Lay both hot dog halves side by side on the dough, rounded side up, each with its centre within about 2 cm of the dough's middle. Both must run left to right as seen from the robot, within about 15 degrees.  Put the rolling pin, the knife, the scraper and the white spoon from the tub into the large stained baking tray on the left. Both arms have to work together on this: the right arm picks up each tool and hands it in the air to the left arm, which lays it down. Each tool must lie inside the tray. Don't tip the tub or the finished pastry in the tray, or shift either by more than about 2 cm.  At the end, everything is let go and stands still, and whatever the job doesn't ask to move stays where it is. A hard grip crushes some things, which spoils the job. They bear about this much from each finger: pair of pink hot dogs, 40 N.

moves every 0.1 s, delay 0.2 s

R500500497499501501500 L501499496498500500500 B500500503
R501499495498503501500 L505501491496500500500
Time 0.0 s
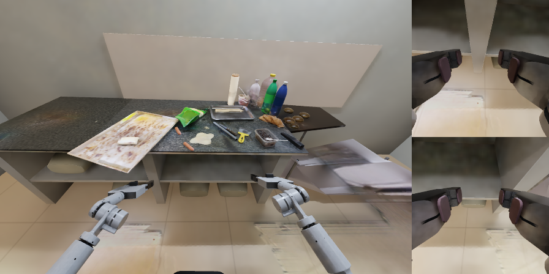C537 R607709412501569573600500498101e615650252 L397723402501567574600497502102e390653238 E500537

R500497489495506502500e509496510 L508498483493501500500
R499497484493509503500e510495515 L510495477490501500500
R501494479490512503500 L513491469487501500500
R499493474488514504500 L516490463484501500500
R495490475488515506500 L517488462483501500500
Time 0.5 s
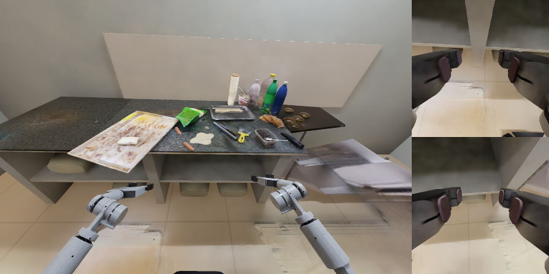C537 R608709404508578563599503483101e613648258 L399721391500578563600498503102e390652243 E500537

R496492473487517506500 L517487462483501500500
R496491473487517506500 L519487462482501500500
R496491473487516506500 L520486464482501500500
R495490474486517506500 L523484470483502500500
R495488476486517506500e492477540 L525484474483502500500e526483546
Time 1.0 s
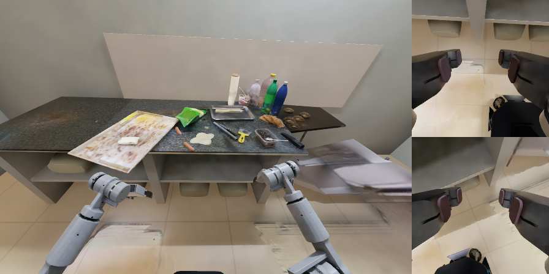C537 R606705388514592538588506453101e602642275 L405715369499594533600501503102e394649259 E500537

R492486481487517506500e496475539 L538477479490513500500e520487532
R493486483487517505500 L551471482496524499500
R489481484492525506500 L555470488498528500500
R481477484497532507500 L557469497500528500500
R476476488498534507500 L559468500500528499500
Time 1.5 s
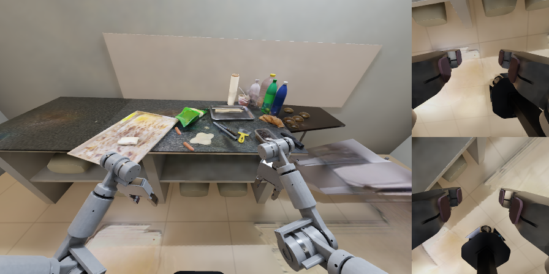C537 R600698376511599510564500423101e594630293 L424704358503599516597501476102e402642277 E500537

R473474492498534507500e488482517 L559467500500527499500
R471473495498534506500e491482516 L558467501500527500500
R473473495498533506500 L558467500500528500500e510472536
R470473495500533506500 L559466500500528500500e508467538
R468473495501534506500 L556467501500527500500
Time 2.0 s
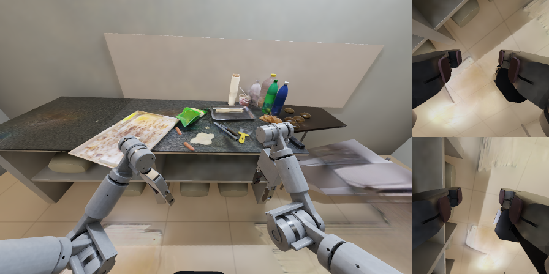C537 R586685370502600501505501400101e585622300 L455687358512598513573500432102e410632292 E500537

R466474493502534506500e484495499 L555467501500527500500
R466475493503534505500e485499495 L557466500500528500500
R470477494504533504500 L557466500500527500500e513449535
R468479494503532504500 L556467500500526500500e511444534
R474483495502526503500 L543472502501522501500
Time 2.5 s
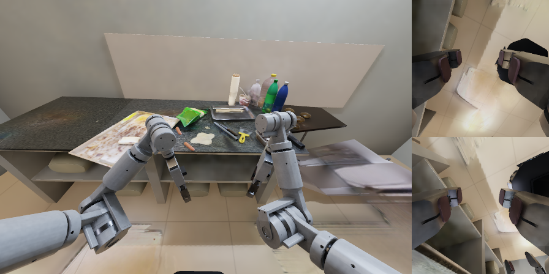C537 R569671366493600506442501418101e575617300 L485670358517598505531499405102e419612308 E500537

R481486496503520502500 L536477501501518500500
R488492498502513502500 L527484498500513500500e507465513
R494496499501508501500 L517490498499508500500e498470512
R498499500500504500500e507502502 L505495501500503501500
Re507502502
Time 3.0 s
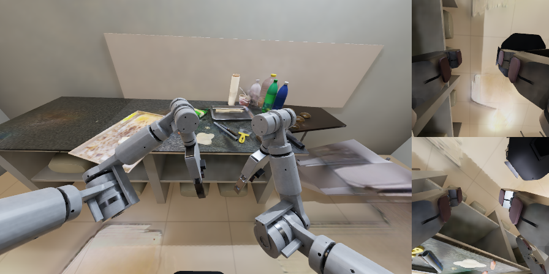C537 R558664363492599511418500442101e573618299 L501660359518598501502500400102e424593317 E500537

R504501502 L502500497
R502501501 L502500497
R502501501 L502500497
L501500498
hold
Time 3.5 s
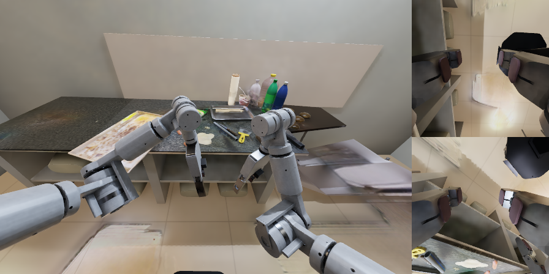C537 R558664363492599511418500442101e574618299 L501660360517599501502501400102e423590318 E500537

hold
R500493500e500494499 L500493500e499494500
R500486500e500487499 L500486500e499487500
R500483501e501483497 L500483501e499483499
R500481500e501481497 L500482500e499481499
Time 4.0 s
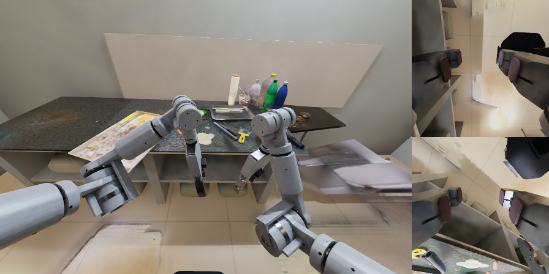C537 R559662363492599511418500443101e574616300 L502658359517599501501500400102e423587319 E500537

R500482501e502480495 L500483500e500482498
R500482500e502479495 L500482500e500481497
R500482500e502481496 L500482499e500481498
R500482500e502480495 L500482500e499481498
R500481500e502479494 L499481500e499480497
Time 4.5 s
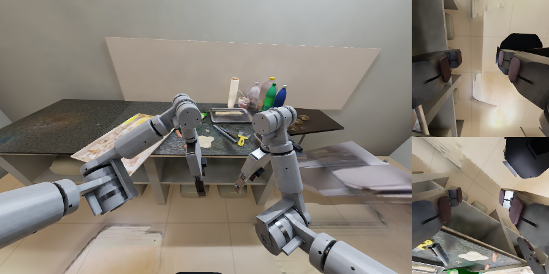C537 R559661365492599511418500442101e575615302 L502657361517599501502500400102e424587320 E500537

R500482500e502480496 L500482500e500481498
R500482501e502480494 L500483500e500481497
R500482500e502479494 L500481500e499480497
R500482499e502480495 L500482500e500481498
R500483500e502480494 L500483500e500481497
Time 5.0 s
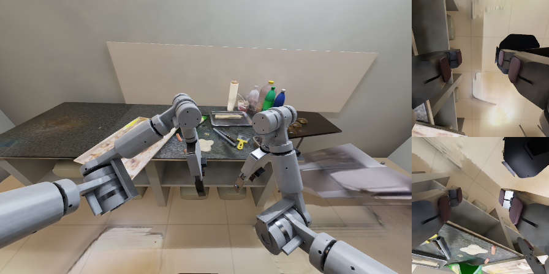C537 R558661362492599511418500443101e573615299 L501656358517599500501500400102e423586318 E500537

R500481500e502478493 L500482499e499480497
R500482499e502479495 L500482499e500481497
R500482500e501481496 L500481499e500481498
R500482500e501482497 L500481499e499482499
R500482500e502481496 L500482501e499482498
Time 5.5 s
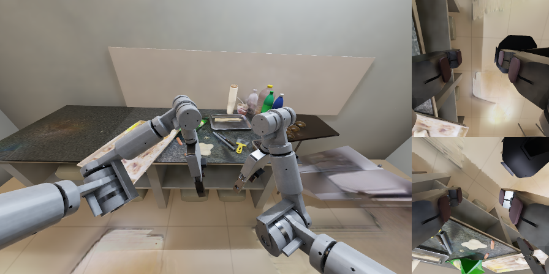C537 R563663360492599511418500443101e578617297 L506659357517599500501500400102e427589317 E500537

R500487500e501486496 L500488500e499487498
R500495500e501494497 L500496499e499495499
Re501499497 Le499499499
Re501499497 Le499499499
Re501499497 Le500499499
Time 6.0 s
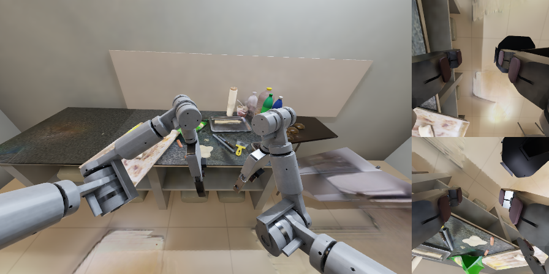C537 R558663363492599511418500443101e573617300 L501658359517599501501500400102e422588320 E500537

Re501499497 Le500499499
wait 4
B505500500
B510500500
B515499500
B518499500
B519499500
B520499500
B520499500
B520498500
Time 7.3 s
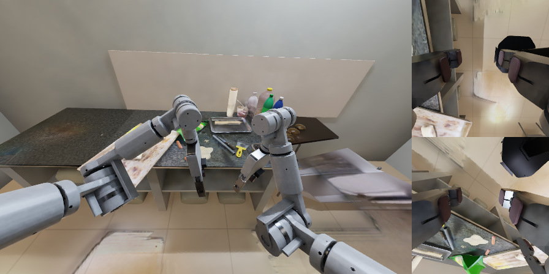C537 R562666363492599511418500443101e577620300 L505662360517599501501500400102e427592320 E500537

B520498500
B519498500
B519498500
B519498500
B519498500
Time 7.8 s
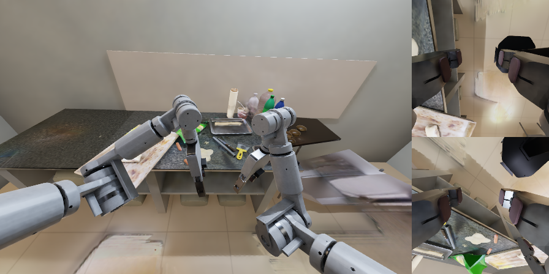C536 R558660365492599511417500444101e573614302 L501656362517599501501500400102e422586322 E500537

B520498500
B520498500
B520498500
B520498500
B519498500
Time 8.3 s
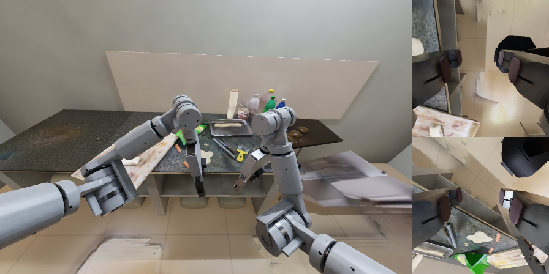C536 R562663370492599511418500443101e577617306 L505659366517599501501500400102e427589326 E500537

B519498500
B519498500
B519498500
B520498500
B520498500
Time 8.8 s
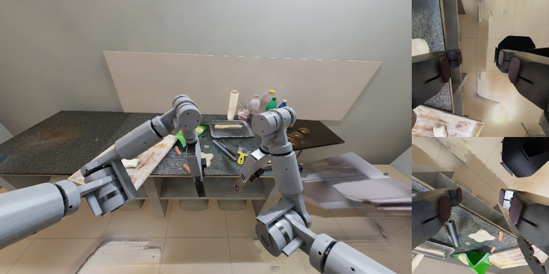C537 R556663364492599511418500443101e571617301 L499659360517599501502500400102e420588320 E500537

B520498500
B520498500
B519498500
B519498500
B519498500
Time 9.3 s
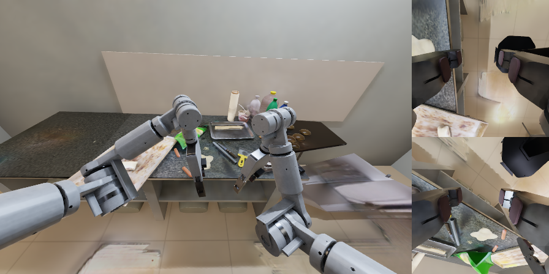C536 R558661368492599511418500443101e573615304 L501657364517599501501500400102e422587324 E500537

B519498500
B520498500
B520498500
B520497500
B520497500
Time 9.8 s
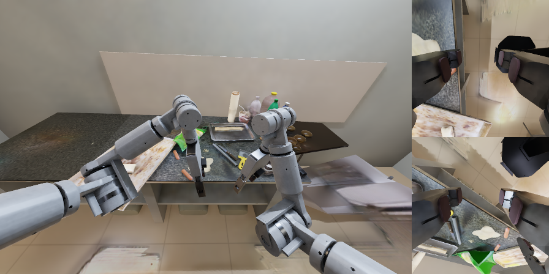C536 R557661366492599511417500444101e572615303 L500657363517599501501500400102e422587323 E500537

B519497500
B519498500
B519498500
B520498500
B520498500
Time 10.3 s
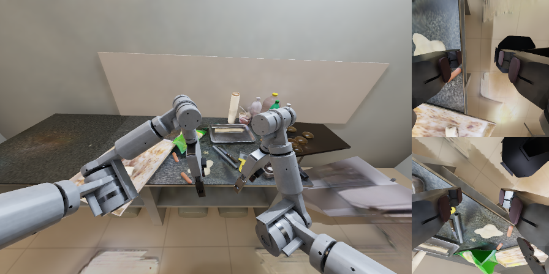C537 R556666366492599511417500444101e571620303 L499662363517599501501500400102e421591323 E500537

B520498500
B520498500
B519498500
B519498500
B519498500
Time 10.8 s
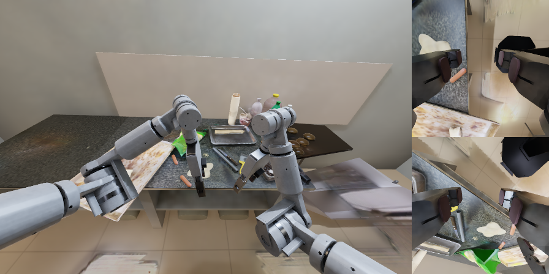C537 R557664365492599511418500442101e573618302 L500660361517599501502500400102e422590320 E500537

B519498500
B520498500
B520498500
B520498500
B520498500
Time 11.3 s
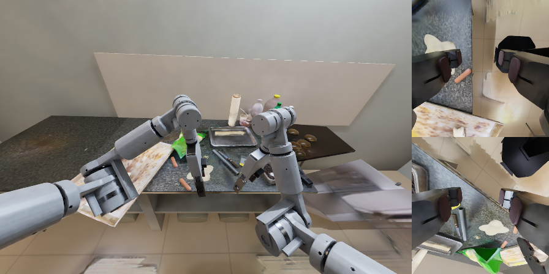C537 R557658367492599511418500443101e572612304 L500654364517599501501500400102e422584323 E500537

B519498500
B519498500
B519498500
B519498500
B520498500
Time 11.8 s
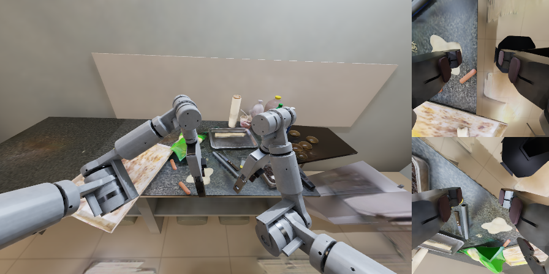C537 R554665367492599511418500443101e570619304 L497661363517599501502500400102e419591322 E500537

B520498500
B520498500
B520498500
B519498500
B519498500
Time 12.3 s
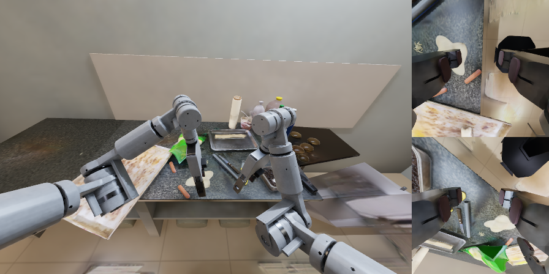C536 R559662365492599511418500443101e574616302 L502658362517599501501500400102e424588322 E500537

B519497500
B519497500
B520497500
B520498500
B520498500
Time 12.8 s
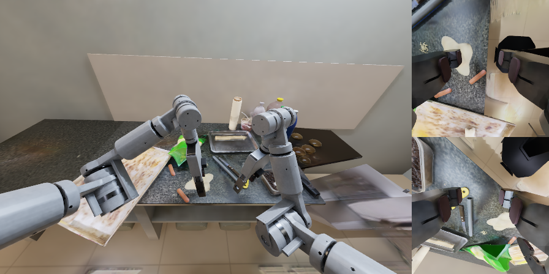C535 R559660370492599511418500442101e575614307 L502656365517599501502500400102e424585325 E500537

B520498500
B520498500
B519498500
B519498500
B519498500
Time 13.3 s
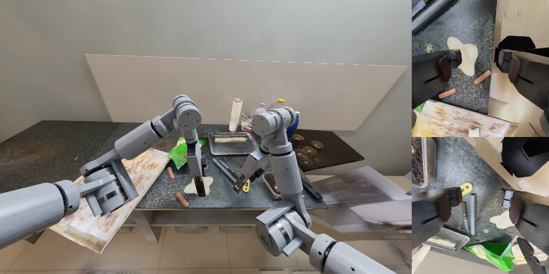C536 R558657362492599511417500444101e572611298 L501653359517599500500500400102e422582319 E500537

B519498500
B520498500
B520498500
B520498500
B515498500
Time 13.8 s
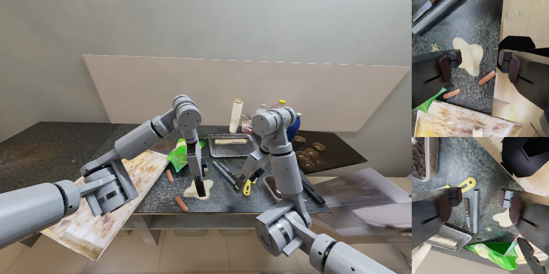C536 R559666365492599511418500443101e575621301 L502662361517599501502500400102e424592320 E500537

B509498500
B505498500
hold
hold
hold
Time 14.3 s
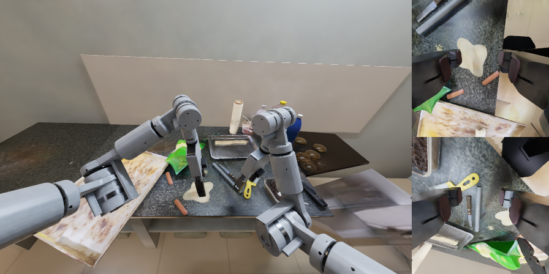C537 R559663363492599511418500443101e574617300 L502659359517599501501500400102e423589319 E500537

hold
R498501504500500500460
R495503508500501500460
R490507517499501499494
R486510525498501499485e513487515
R483511531498501498517e515480520
R486513535498501497500
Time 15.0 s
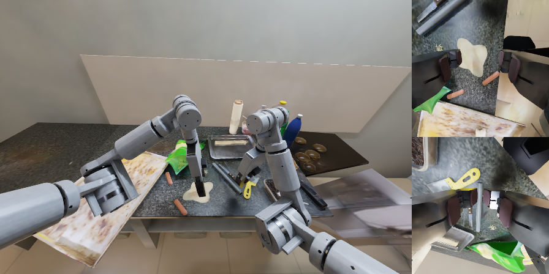C537 R553666369492599509417499444046e574613302 L502659359517599501501500400102e423589319 E500537

R483513535498501498500
R481512534497501498500
R483514530497501498500e500462519
R486515526498502498500e501465516
R496518518
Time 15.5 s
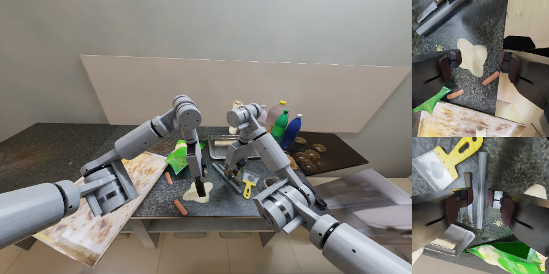C537 R541680386495600505417499445047e574606310 L500665358517599501501500400102e421595318 E500537

R499519510
R499517503
R500513500
R500506500e506499502
Re506498502
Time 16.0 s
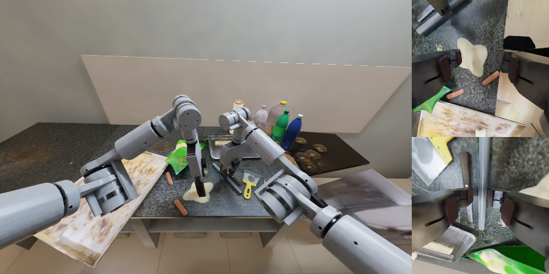C537 R542682393497600505415500447047e575593314 L502659359517599501501500400102e423589319 E500537

R504500502
hold
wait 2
R498502499
R496504498
R496506497499499500500
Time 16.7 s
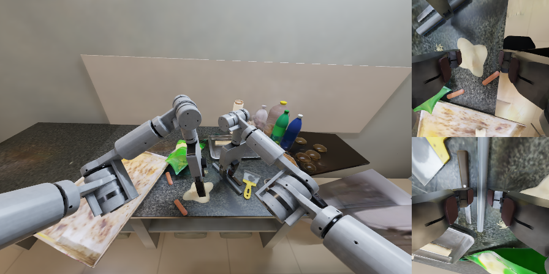C537 R541683392497600505416500446046e576593314 L502659359517599501501500400102e423589319 E500537

R496507497
R496508496e506503500
R495507497e508504500
R500507499
R499506499
